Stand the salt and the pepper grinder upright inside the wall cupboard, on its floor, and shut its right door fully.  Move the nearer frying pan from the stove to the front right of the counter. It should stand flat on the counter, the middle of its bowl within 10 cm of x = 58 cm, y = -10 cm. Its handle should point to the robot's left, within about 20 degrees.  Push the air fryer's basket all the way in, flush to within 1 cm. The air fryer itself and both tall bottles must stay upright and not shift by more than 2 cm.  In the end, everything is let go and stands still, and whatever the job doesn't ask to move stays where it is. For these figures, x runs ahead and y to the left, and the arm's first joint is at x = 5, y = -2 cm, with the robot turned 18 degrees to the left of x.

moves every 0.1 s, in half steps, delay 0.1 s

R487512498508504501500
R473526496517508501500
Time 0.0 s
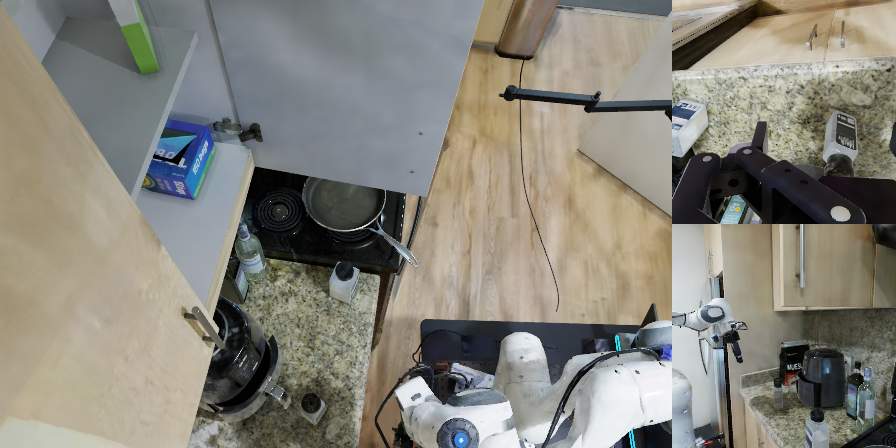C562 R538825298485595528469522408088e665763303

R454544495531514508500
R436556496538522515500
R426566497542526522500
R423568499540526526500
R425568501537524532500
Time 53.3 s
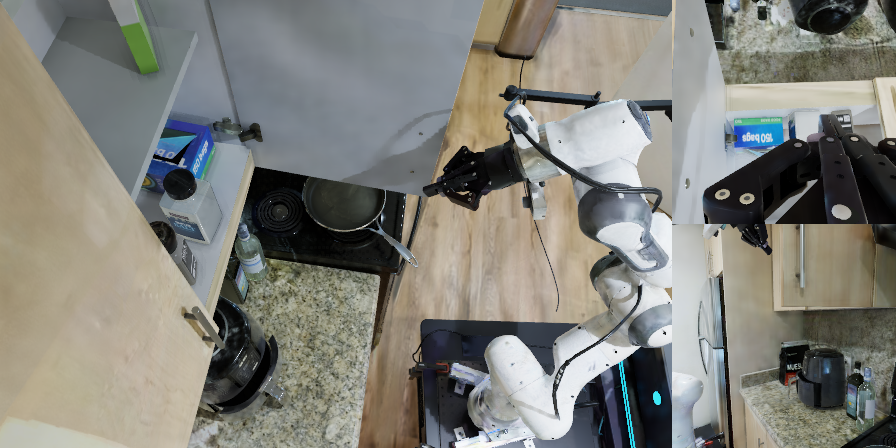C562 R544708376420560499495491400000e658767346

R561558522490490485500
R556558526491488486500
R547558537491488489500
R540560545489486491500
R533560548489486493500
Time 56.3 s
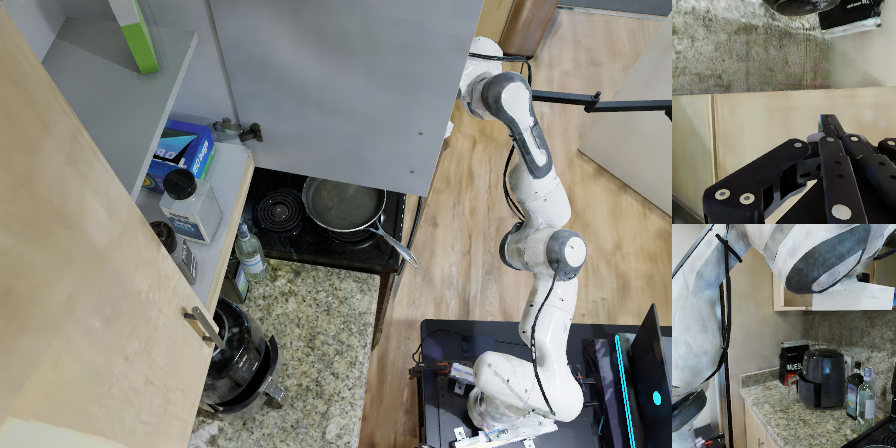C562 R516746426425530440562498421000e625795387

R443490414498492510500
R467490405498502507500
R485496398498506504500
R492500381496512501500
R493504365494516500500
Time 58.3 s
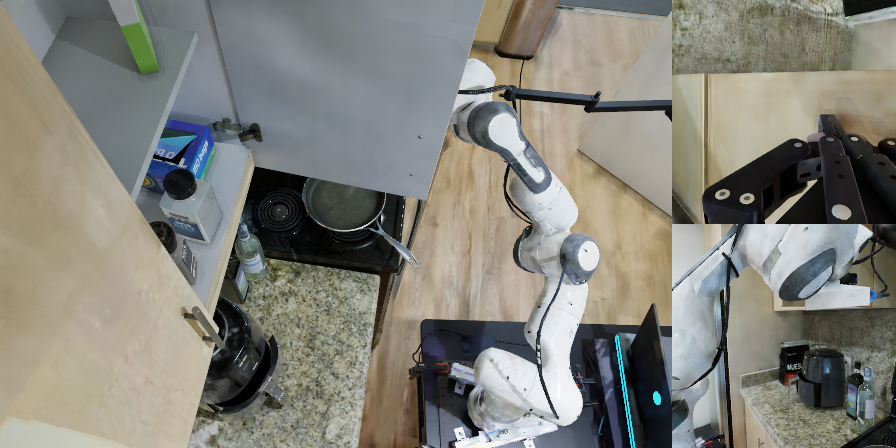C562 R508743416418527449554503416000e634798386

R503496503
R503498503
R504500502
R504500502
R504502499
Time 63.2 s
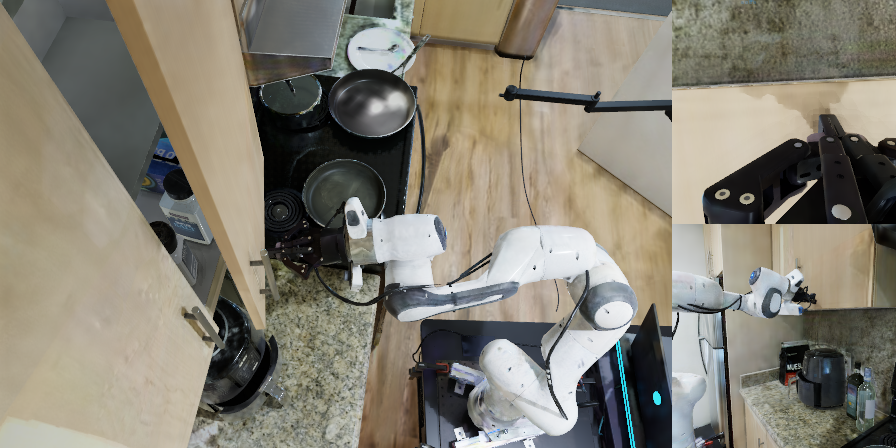C562 R462746361403524500499495400000e633757350

R446486538510522494500
R449484535509522495500
R452482536507520496500
R453484534509520498500
R455484533510518497500
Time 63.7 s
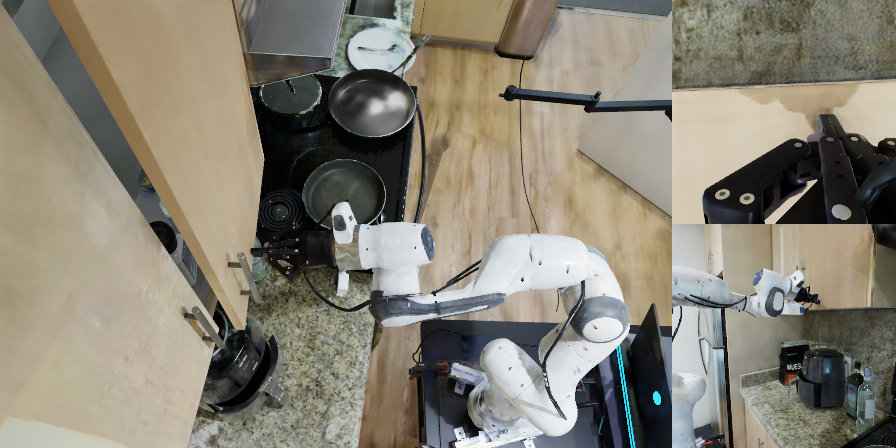C562 R456746362403525506493495400000e627752343

R456484532510518497500
R456484532509516495500
R456482532507514496500
R459482532507512496500
R465482532509512498500
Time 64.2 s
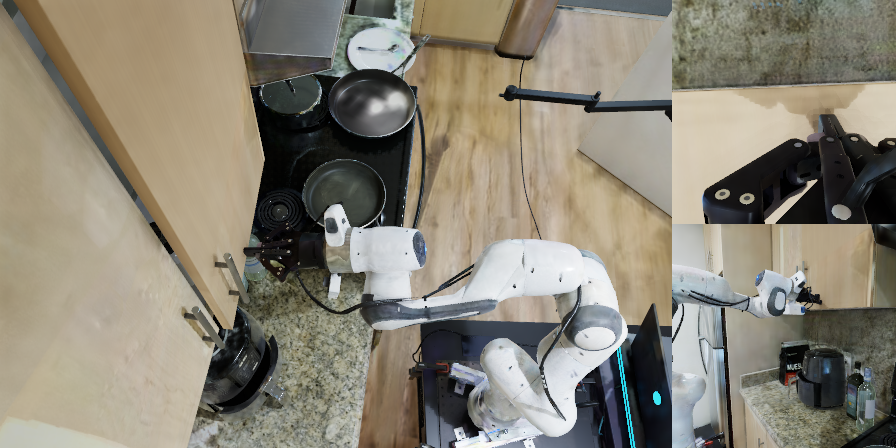C562 R453746363404526509489495401000e623750340

R468482530509510498500
R471482527509510498500
R472480526507510499500
R474480525507508499500
R475480526507508499500
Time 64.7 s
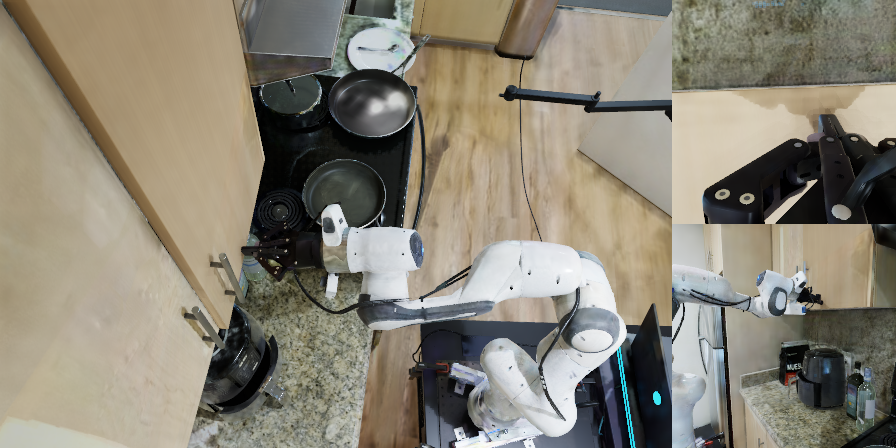C562 R452746364404526510488496401000e621750339

R475482523507508499500
R478484514507506499500
R483488504506504498500
R490492501
R500500500500500500500
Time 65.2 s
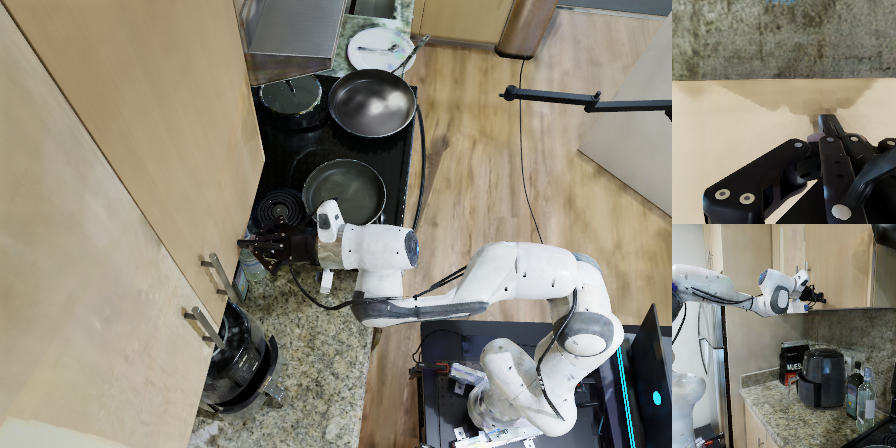C562 R450745366404526514485498401000e619749337

hold
R510500497
R519500495
R520500493
R522500495
R520504496
R519506497
R519508497
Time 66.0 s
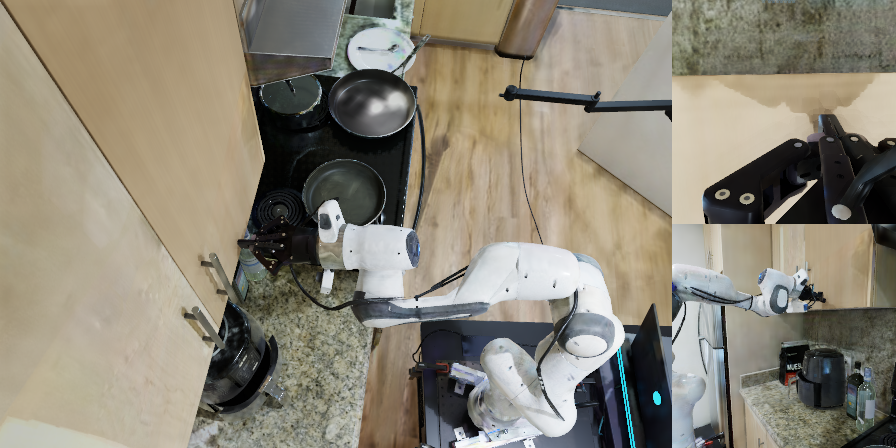C562 R451744366404525514485498401000e620749337

R517508496
R517508496
R515508496
R512504495
R509500495
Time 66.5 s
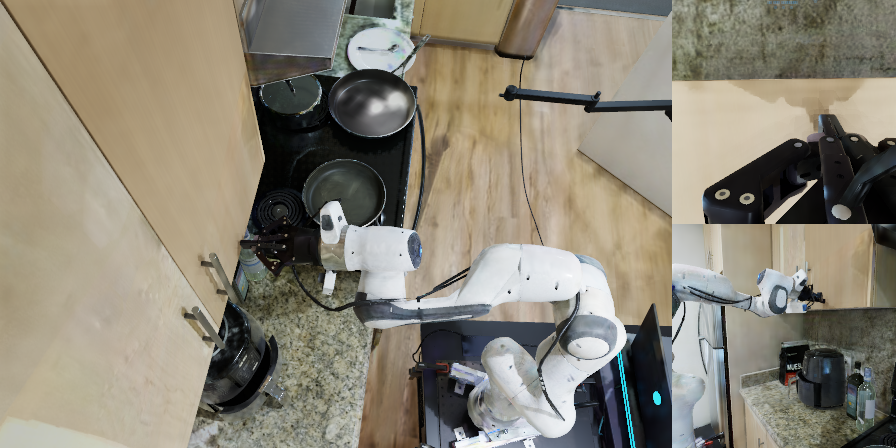C562 R452745366405526515484498401000e620749336

R507498496
R507496496
R507496496
R505496496
R503498495
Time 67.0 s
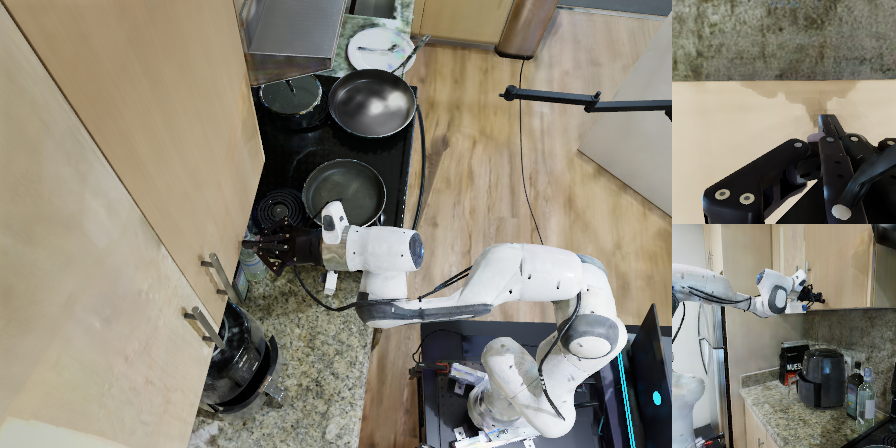C562 R453745366405526514485498401000e621749336

R500500494
R499500496
R497502497
R496500498
hold
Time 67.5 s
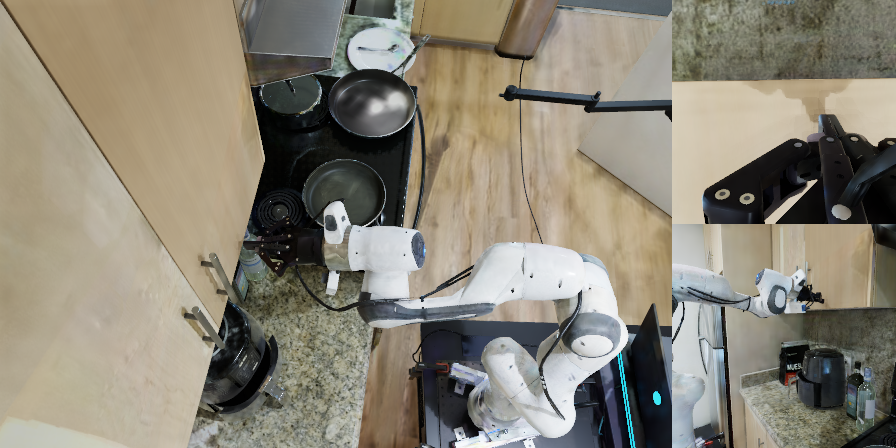C562 R453745366404526514485498401000e622749337

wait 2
R498500504
R498500504
R517500501
R537500497
R565506500505500496500
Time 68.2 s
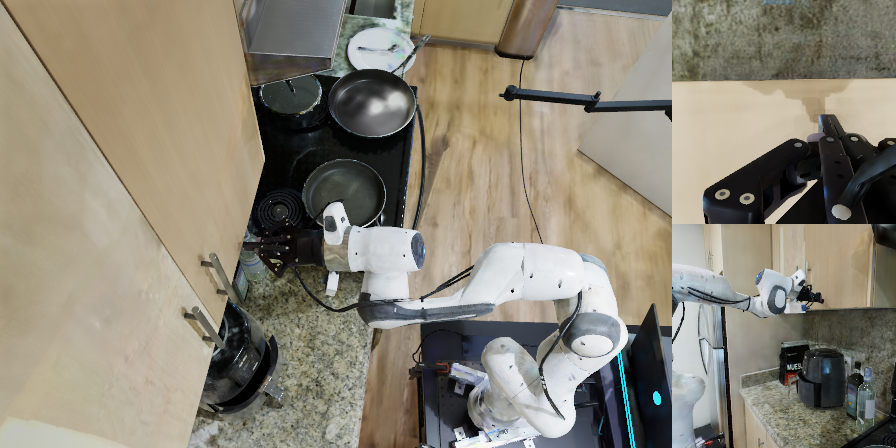C562 R454744365404526513486498401000e624750337

R589516501508500491500
R598534514517498480500
R600546523524496472500
R591558533531492466500
R582564538536490462500
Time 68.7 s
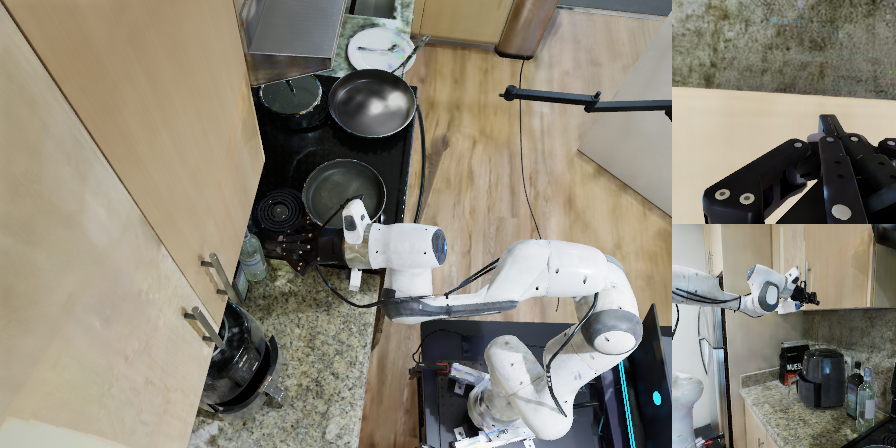C562 R467750369408536516487510401000e635753339

R572568542537490461500
R564570545540490461500
R558570550540490461500
R556572554540490461500
R553572557537490461500
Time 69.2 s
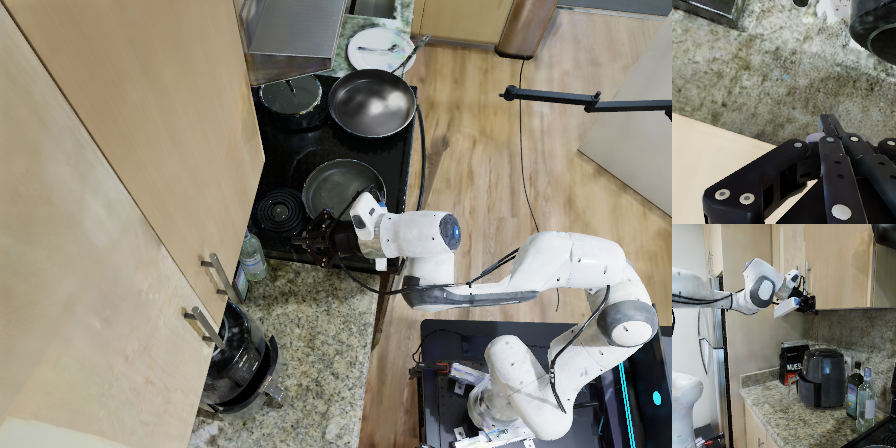C562 R479762377418554520499534406000e643757343

R552570558537490461500
R550568560536488462500
R549566561534488463500
R550564562533488464514
R550562562531488466508
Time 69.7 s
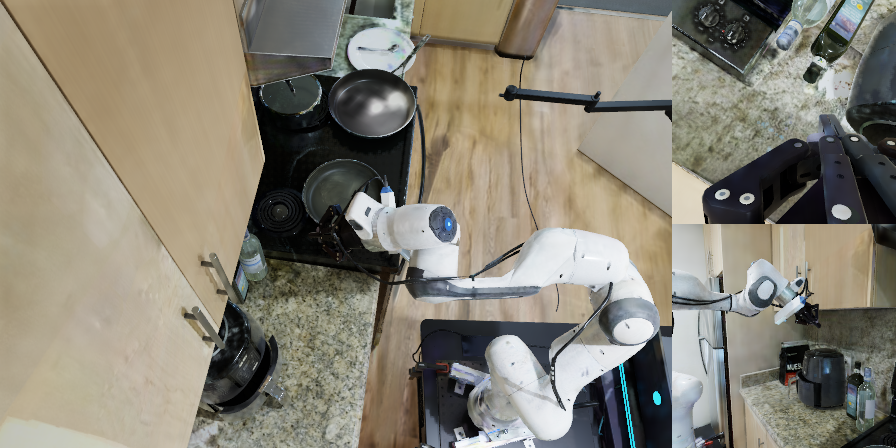C562 R487776388432568528516551415000e645758344

R550562562528486468513
R549562561527486470500
R549564561522486471510
R549566561521486472506
R549564561518484472511
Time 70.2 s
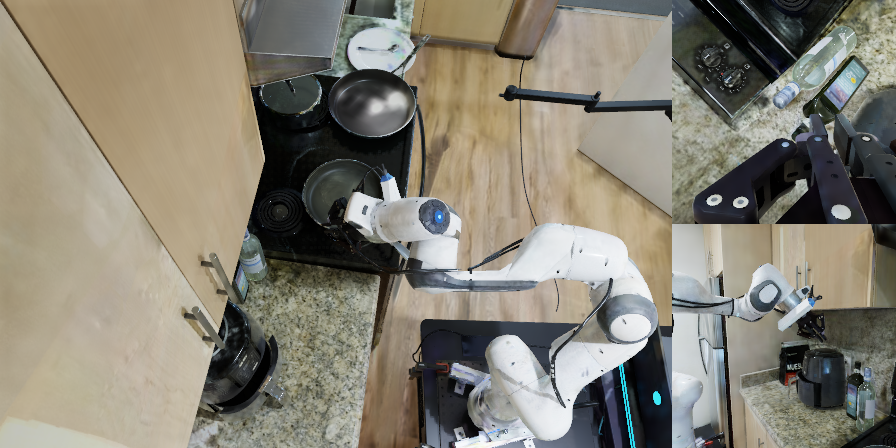C562 R495788400443576533534558425018e645759345

R547564559516484473506
R547562559513484476511
R546562558512484477506
R545560556509484479511e504502502
R544560555507484481506e504504505
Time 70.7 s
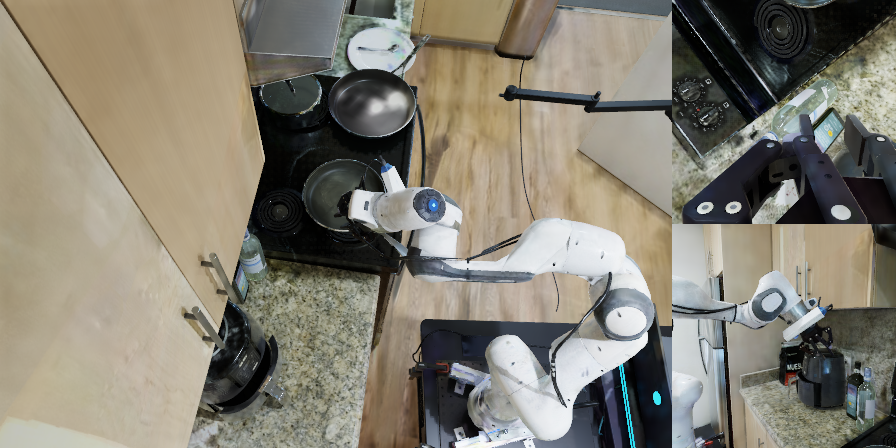C562 R504801412453581534549556433030e646760347

R542560553506484482505
R542560553506484482500
R542560553504484483500
R541558555504484486500
R541556555502484487500
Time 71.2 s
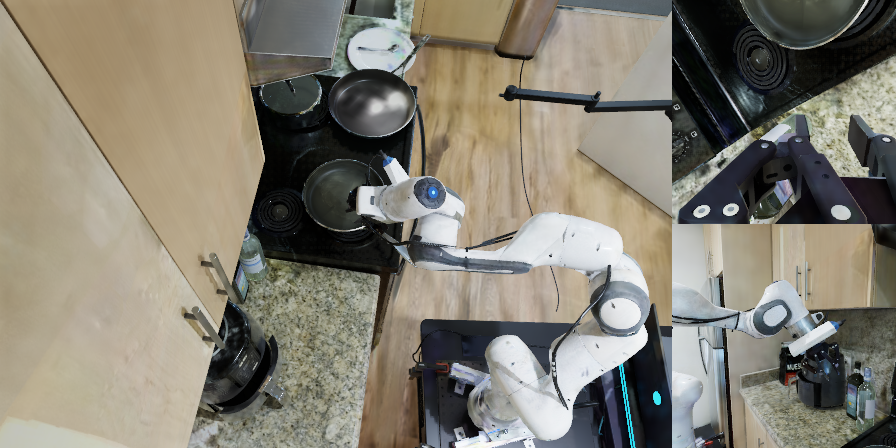C562 R513815422460586532561551439035e647761349

R541554555501484489500
R541550555501484492500
R541546555499484493500
R541544557500486494500
R541544557499486496500
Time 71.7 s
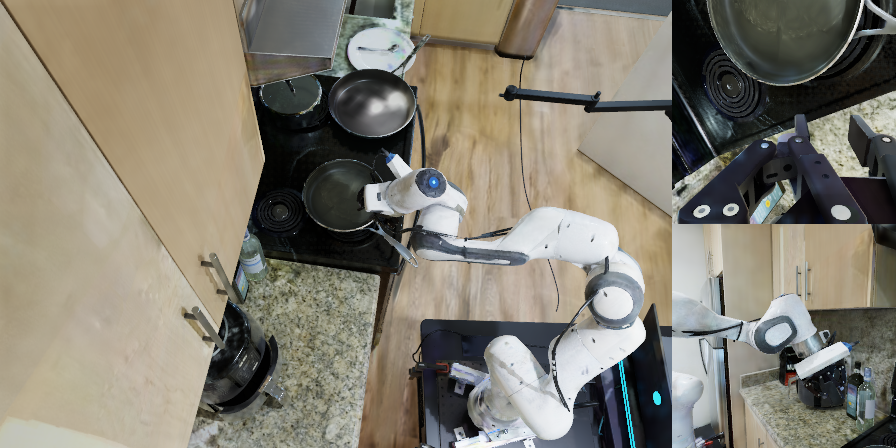C562 R522829432465590528570544444035e647764353

R541544557500486497500
R541544557499486498500
R539544559497486500500
R537544560498486501500
R536544561498486501500
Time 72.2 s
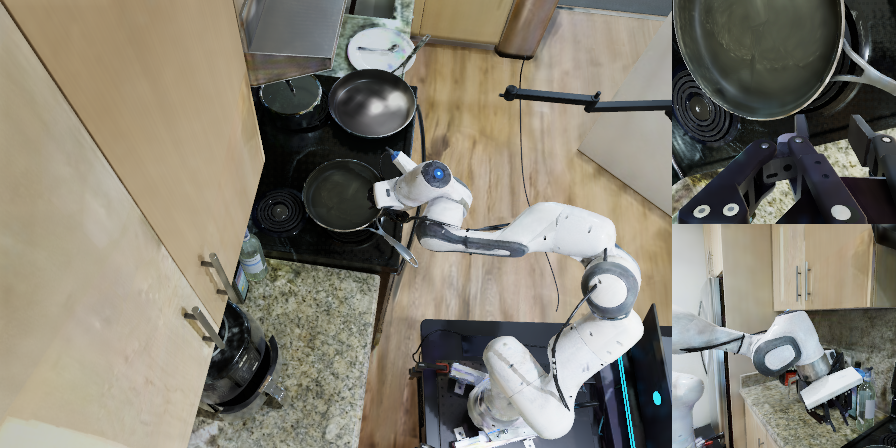C562 R531842440469592523576539448035e649768358

R534544563498486501500
R532546562500488503500
R529544562498488504500
R518526550500492506500
R510518546501494507500
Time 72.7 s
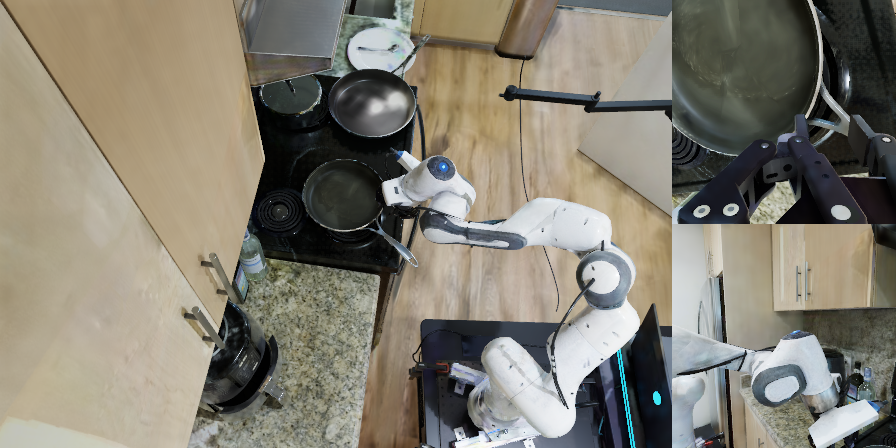C562 R538856448470594518581535453035e650774363

R506512545502494506500
R506510545502496506500
R505506543502496506500
R504496539504498507500
R500492537505498506500
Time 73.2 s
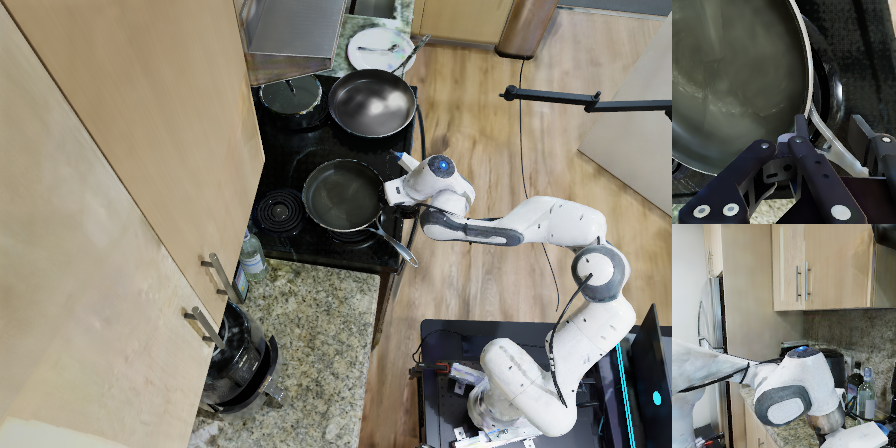C562 R539863451470594516582534454035e650778367

R498488535506498508500
R498488535506498508500
R497490537506500508500
R497490537505500509500
R497488537505500509500
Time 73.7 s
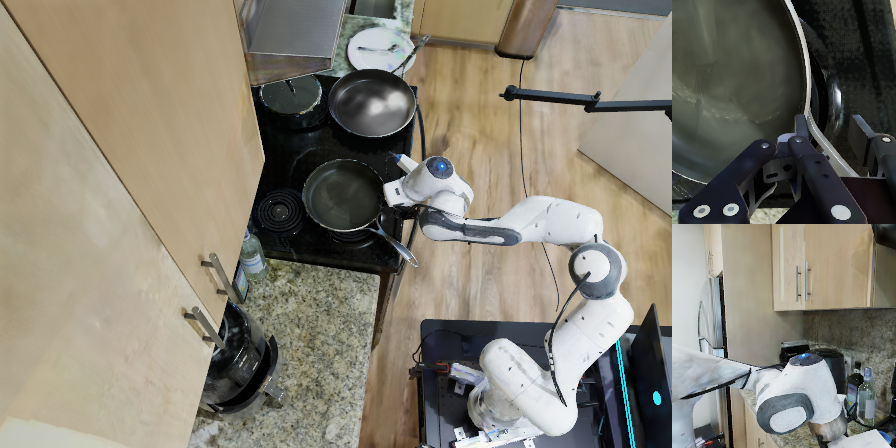C562 R539866452471594516583533455035e650780369

R498482535505500509500
R497476534505500509500
R499472533506500508500
R499470533506500508500
R501470533506500508500
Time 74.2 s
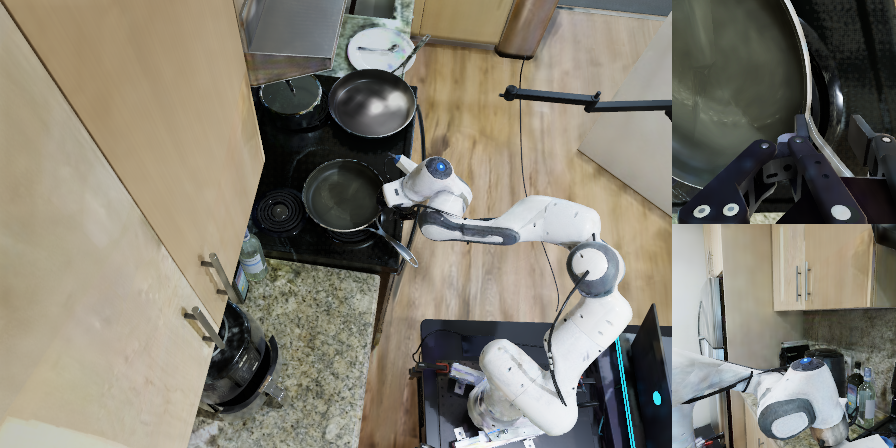C562 R539868452470594515583533455035e649781370

R501470533506500508500
R502474527505500506500
R500482516502500506500
R498488504
R497494497
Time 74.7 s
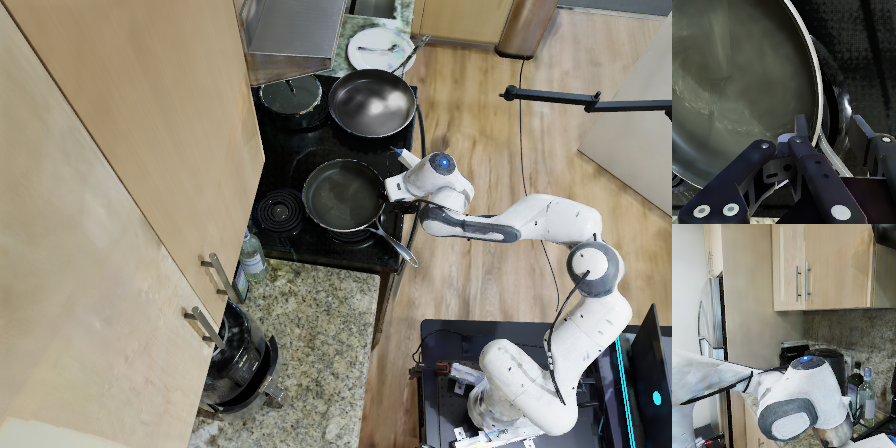C562 R539865457468593518582537456035e650782370

R500496494
R503498495
R506500495
R506502495
R505502493
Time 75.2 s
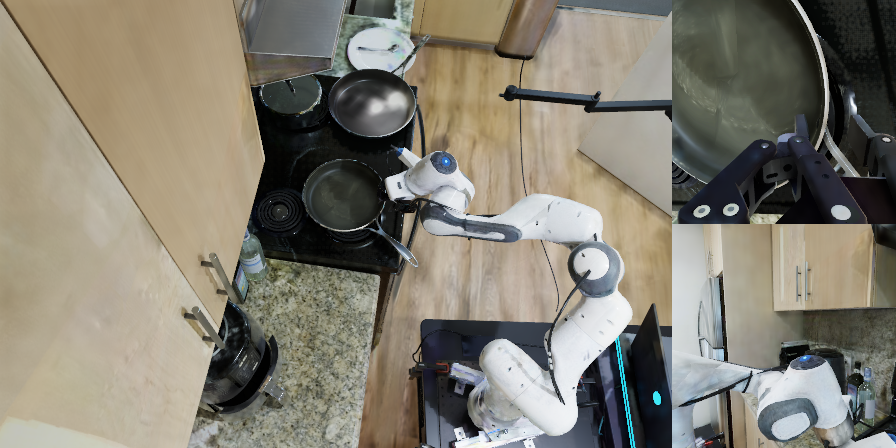C562 R539864457466592518581538456035e650783371

R504504492
R502502493
R502502496
hold
hold
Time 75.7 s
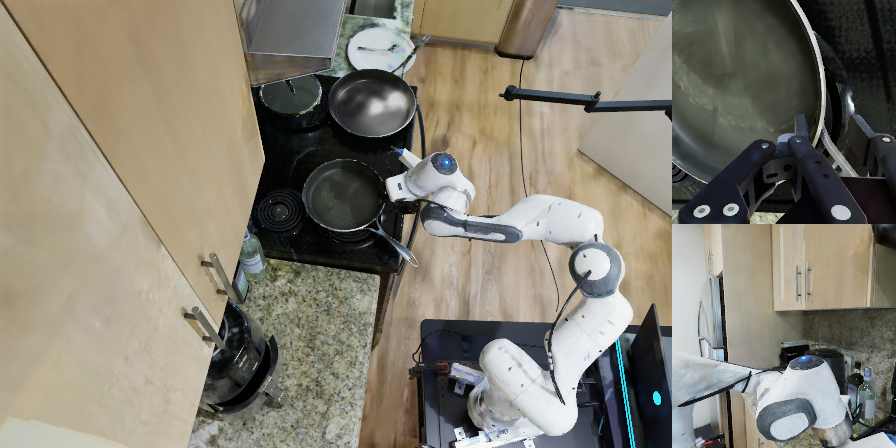C562 R539864456466593517582538456035e651783370

hold
R498514504
R494528508
R486548512
R477564517500504500500
R466570518
R460572521
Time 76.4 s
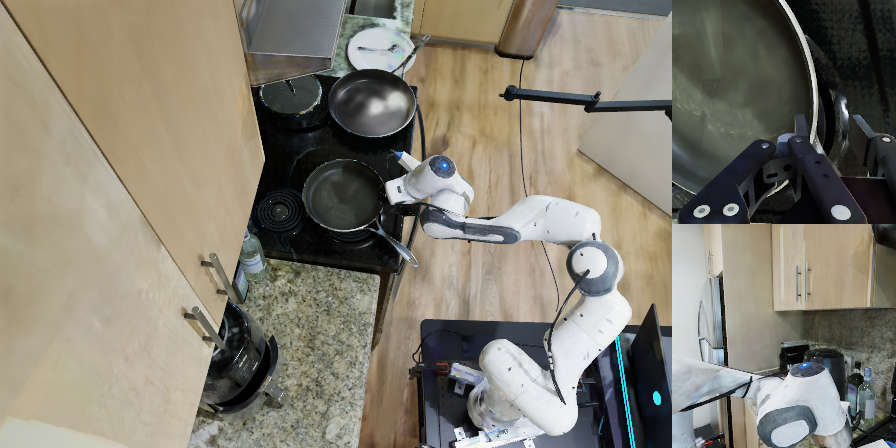C562 R539871456468593518583536457035e649784372

R462560524500506503500
R466550528500506503500
R470540530500506503500
R475534529500508503500
R479524528500508503500
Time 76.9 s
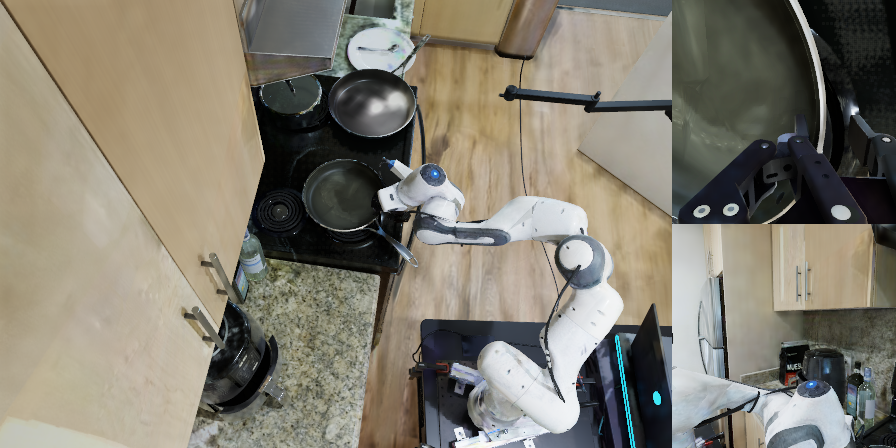C562 R535881457468593517583536458035e646788376

R482516525501508502500
R485510526501508502500
R487506524501508502500
R488504523501508502500
R488504523501508502500
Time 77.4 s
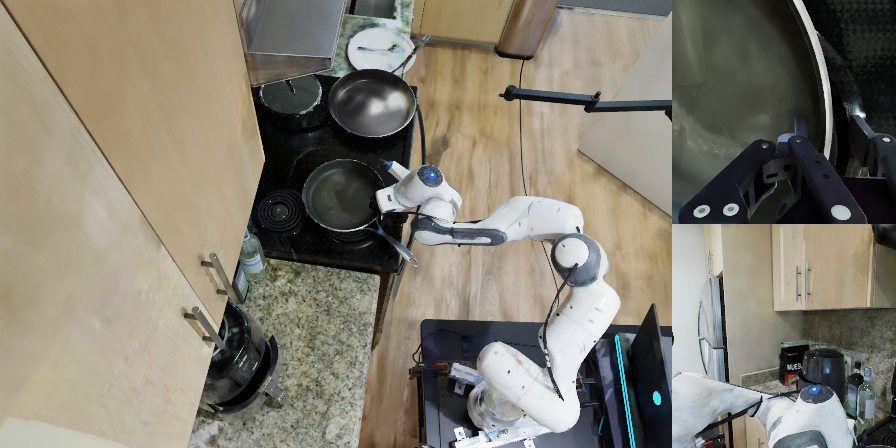C562 R534883457468593516583536458035e645789378

R488504523501508502465
R490504519501506502465
R492502512501504502465
R495500507501502502480
R504500502500500500491
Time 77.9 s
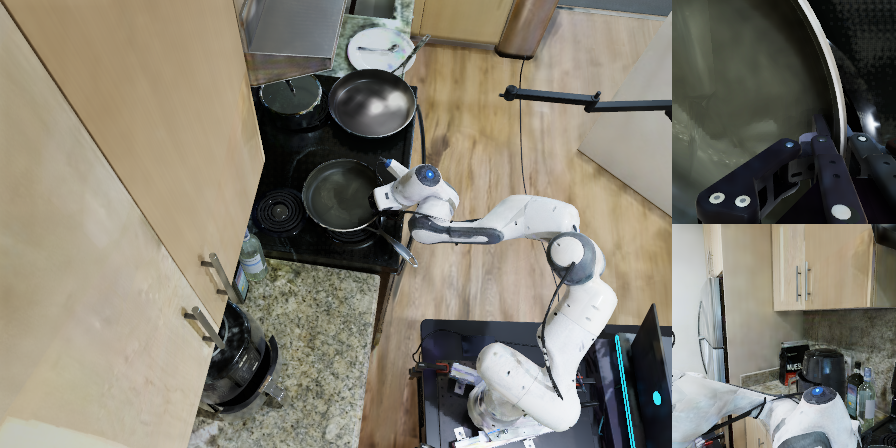C562 R532883460467593518581538456009e643790379

R506502500499500498491
R507500499499500498491
R507500499
R506496500501500504491
R504494499502500512491
R504484499504500520491
R504476499508500528491
R503462495508500528492
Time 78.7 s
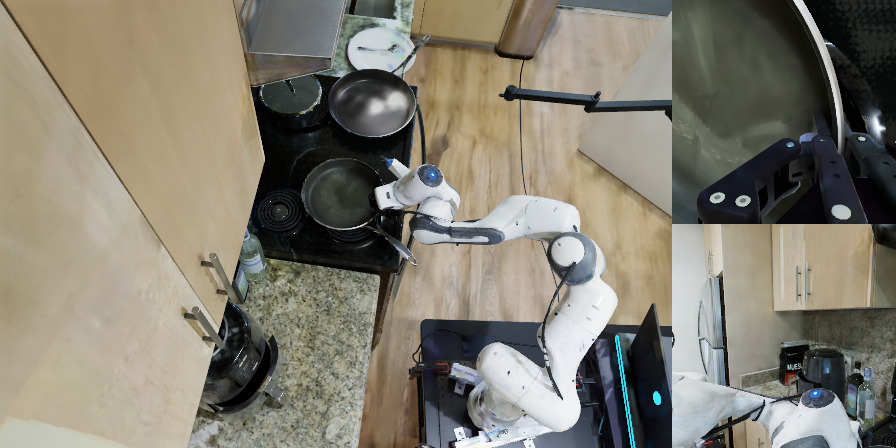C562 R532882462462590520578543455007e645791379

R504450489508498525493
R496424485508500519493
R487402482507504515493
R473380462509516514492
R464370444508530509492e497404440
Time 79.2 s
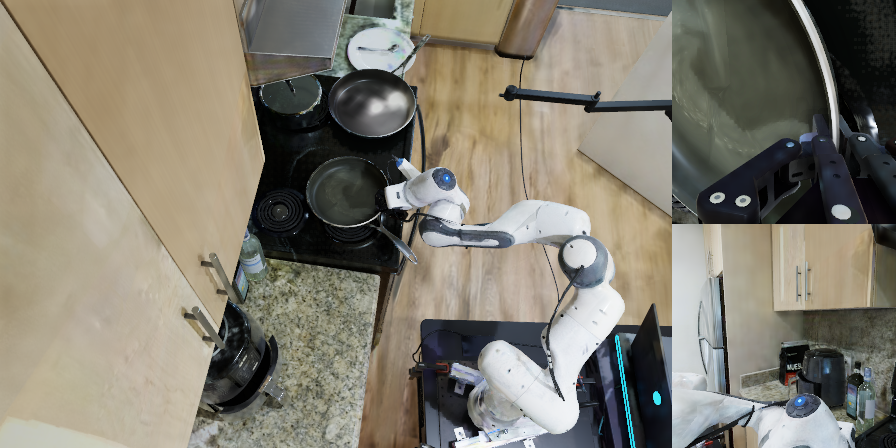C562 R533878461456587522573549452009e650791376

R462378424510536505492
R469394411510538499492
R474414401510536497492
R483430399512534495492
R486444399512532495492
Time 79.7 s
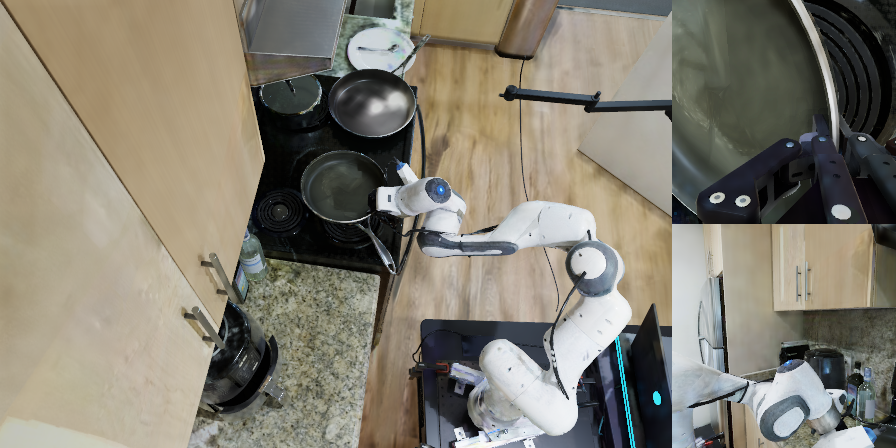C562 R525863447459586531557551436009e648778368

R487452401512530495492
R488462402510528494492
R488468405510526494492
R487476407512524495492
R486482409512522495492
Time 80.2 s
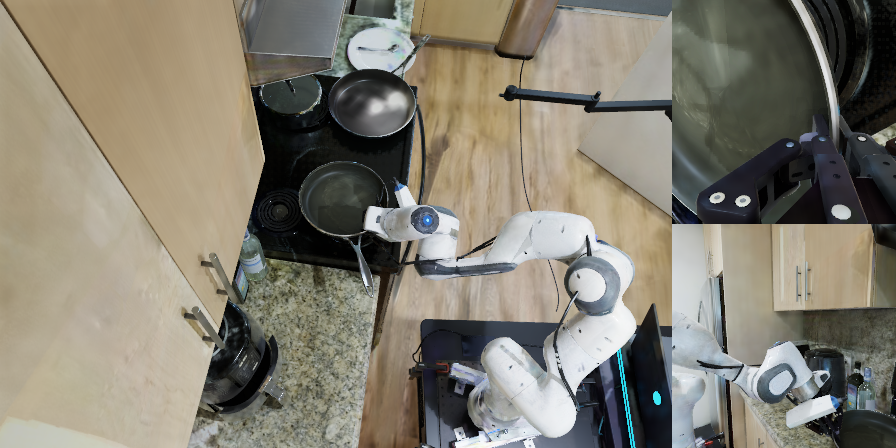C562 R521857429466586538545550426009e640763355

R488490411512520495492
R488498411509518495492
R487504414509516495492
R487508414509516495492
R487512417508514494492
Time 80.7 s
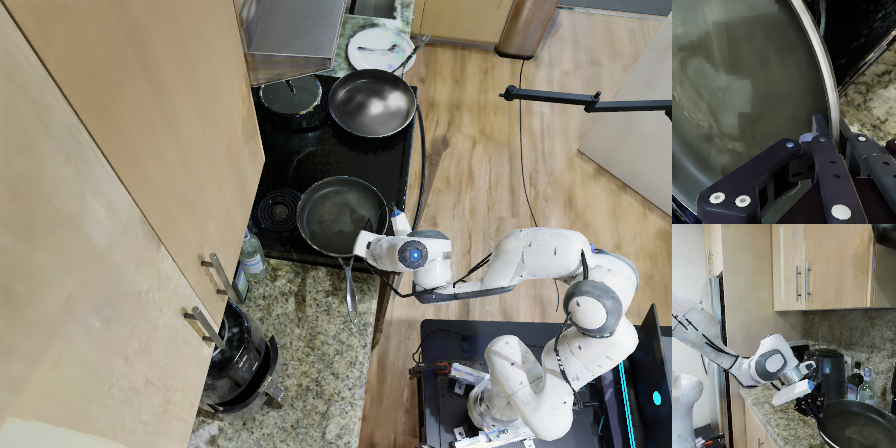C562 R517855410471586543536551422009e635754344

R487514417506514495492
R486516418506514495492
R487518419506514495492
R487522419506512495492
R489526418506512495492
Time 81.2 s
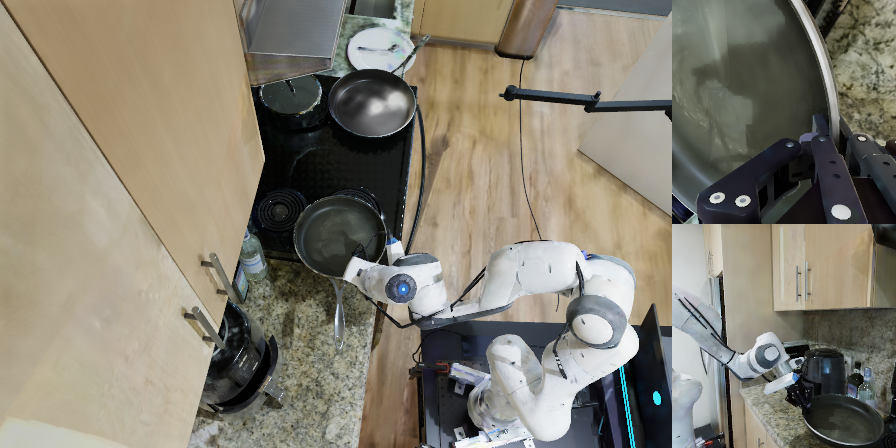C562 R513857393475586546529551419009e632752340

R489530418506512495492
R489532418508512494492
R486536418506512492492
R484540416506512492492
R483544415505512490492
